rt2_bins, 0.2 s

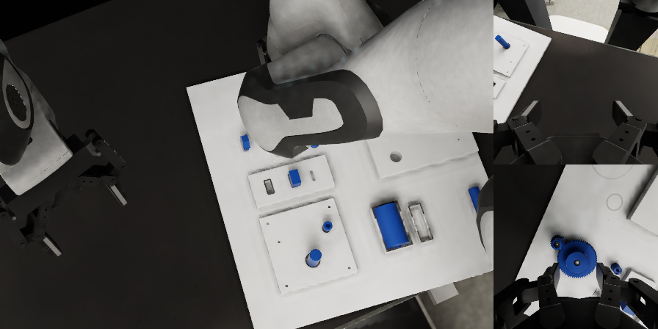R 510 -198 62, 1 0 -100, -95 -32 -1, 46. L 421 119 189, -46 -12 -88, -26 97 0, 85. Camera 168 33 1017, 28 -13 -95, -42 -91 0

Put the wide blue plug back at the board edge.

0 97 142 128 128 128 82 117 128 128 128 128 128 128 0
